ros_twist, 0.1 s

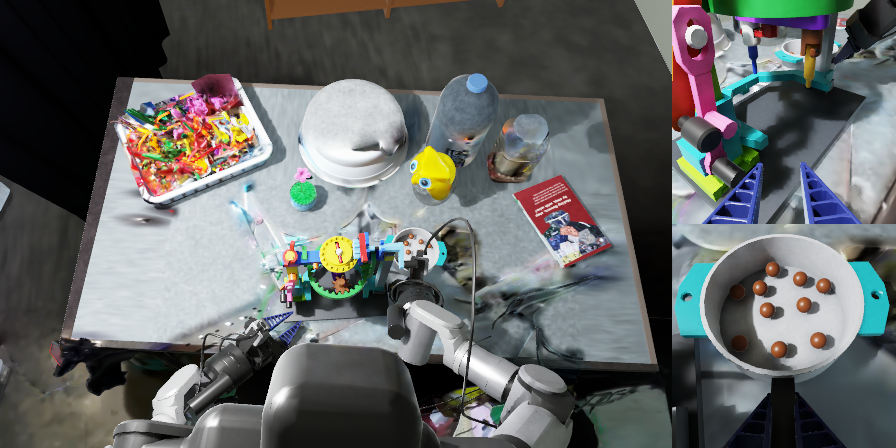R 464 -212 39, 69 -5 -72, -6 -100 1, 16. L 335 81 77, 69 -69 -21, -71 -71 0, 29. Camera 39 -12 1326, 40 0 -91, 5 -100 2

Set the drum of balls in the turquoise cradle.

right_twist: {linear: {x: 0.001, y: 0.000, z: 0.098}, angular: {x: 0.00, y: 0.00, z: 0.00}}
right_gripper: {position: 0.002}
left_twist: {linear: {x: 0.000, y: 0.000, z: 0.000}, angular: {x: 0.00, y: 0.00, z: 0.00}}
left_gripper: {position: 0.030}
